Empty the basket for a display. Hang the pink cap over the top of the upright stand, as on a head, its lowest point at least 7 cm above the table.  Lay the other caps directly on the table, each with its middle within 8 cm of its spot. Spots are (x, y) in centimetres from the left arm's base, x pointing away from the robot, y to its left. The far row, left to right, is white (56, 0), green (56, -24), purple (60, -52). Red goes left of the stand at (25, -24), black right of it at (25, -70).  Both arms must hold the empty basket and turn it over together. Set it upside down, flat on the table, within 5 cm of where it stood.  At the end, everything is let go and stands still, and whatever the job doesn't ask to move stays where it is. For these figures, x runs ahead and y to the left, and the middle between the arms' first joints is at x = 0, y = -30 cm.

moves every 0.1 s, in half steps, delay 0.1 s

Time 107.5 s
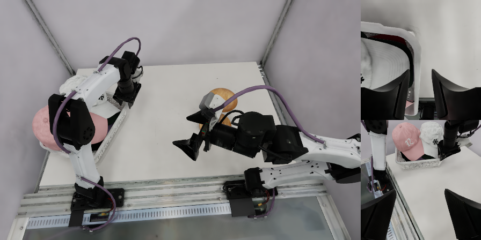C557 R491622322411512543543499590087 L431678388487595528595521475036

R502482500 L494484501
R502482500 L494484501
R502482500 L494484501
R502482500 L494484501
R502482500 L496486500
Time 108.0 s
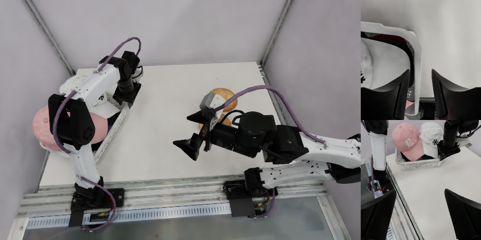C557 R491622322411512543543499590087 L430678388487595529594521474036

R502484500 L496490500
R500486498 L498496498
R500492500
R498494500
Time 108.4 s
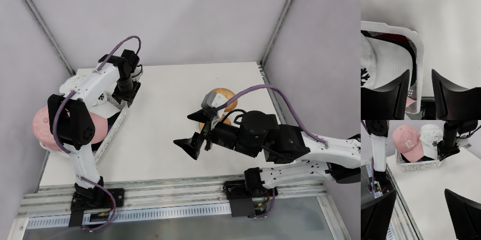C557 R491620322410511543543499590087 L430676388486595529594522474036

R498494500
R498494500
R498494498
R498494500
R498494500
R498496500
R498496500
R498496500
R498496500
R498496500
R498496500
R498496500 L499522510496496504500
R498496500 L498544518489492507500
L496560522489490507500
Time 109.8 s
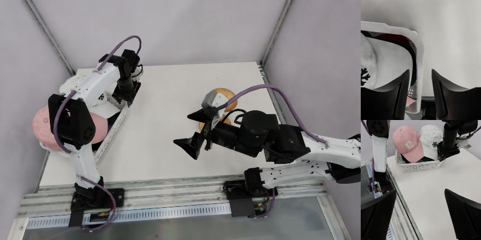C557 R491620322410510543543499590087 L430677389485595528594523474036

L492566517490490505500
L489558511496492502500
L489550515502492498500
L489540511504494498500
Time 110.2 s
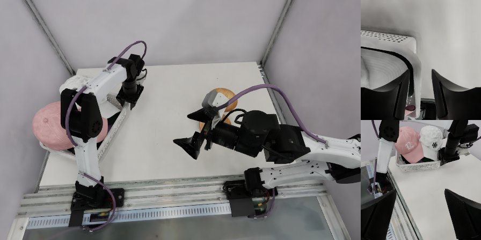C557 R491619322410510543543499590087 L430686392482595523593525473036

L488534505502494500500
L486528501500494500500
L488524499500494500500
L488522497498494500463
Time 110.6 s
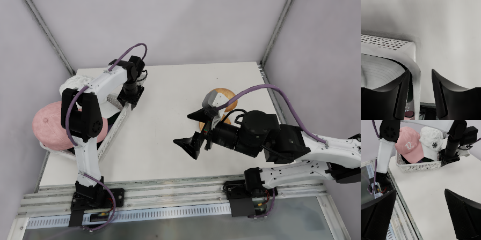C557 R491619322410510543543499590087 L430688393481595525593525473036

L488522497498494500463
L495522494496494496476
L501524492497498494481
L501522492497498494481
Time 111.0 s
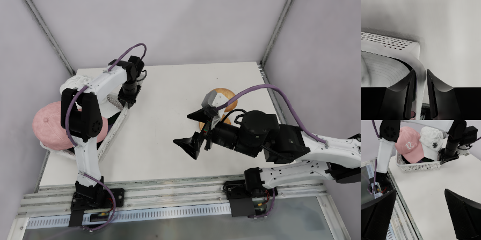C557 R491619322410510543543499590087 L428688393478594526593528476019

L501524492497498494481
L506522476495510494490
L513520461495522494490
L517520443495532494490
L518520429490540495490
L519520421488548497490
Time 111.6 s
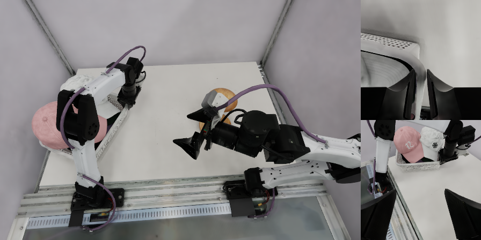C557 R491619322410510543543499590087 L429688392481593530592528472019

L519520417486550499490
L515518415486550499490
L513518415484550499490
L509518412484550497490
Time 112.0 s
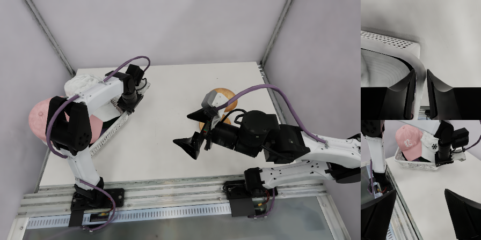C557 R491619322410510543543499590087 L430688384486593533584529455019

L507516412484552497490
L503516412484552497490
L502516412484552497490
L499516414486552497490
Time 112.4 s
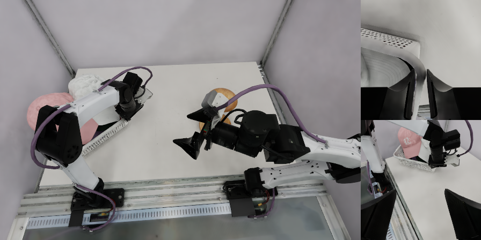C557 R491619322410510543543499590087 L430688373492594534572529437018

L497516415486554495490
L495516417486554495490
L493514419488554497490
L490514425488550497490
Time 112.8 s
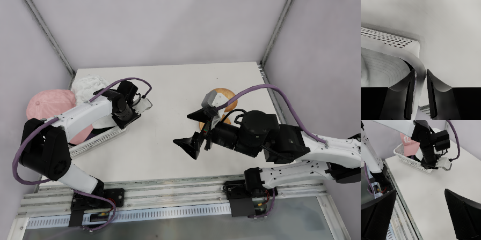C557 R491619322410510543543499590087 L428688365497594533560528425018

L490514431488546497490
L491514441490542495490
L496514453490532495490
L498514458490530495490
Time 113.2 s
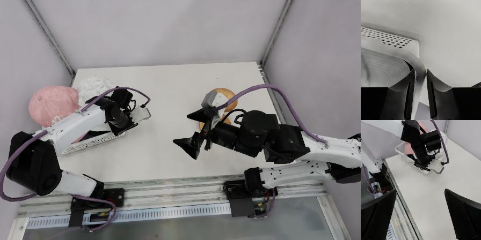C557 R491619322410510543543499590087 L426688358503595532546527416018

L497516462492526495490
L497516462492526495490
L497516460492526495490
L495518459492524495490
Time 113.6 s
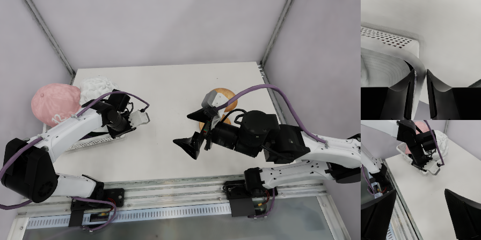C557 R491619322410510543543499590087 L426688356505595531539526412018

L495518461492522495490
L497518466492518495490
L500518472492514495490
L502518476492510495490
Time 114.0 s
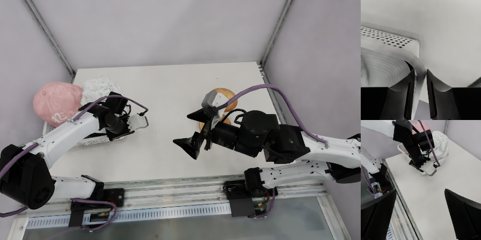C557 R491619322410510543543499590087 L425688354507595531534526410018

L502518476492510495490
L502518476492510495490
L502518476492510495490
L502518476492510495490
L502518476492510495490
L502516478492508495490
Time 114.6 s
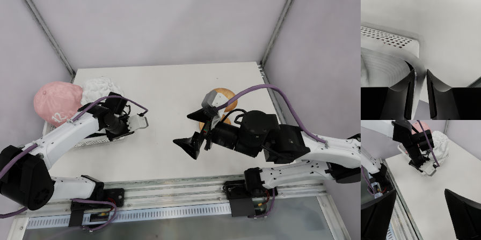C557 R491619322410510543543499590087 L425688353508595531532527409018

L504516482490504495490
L503516484490502497490
L503516484490500497490
L503516484490500497490
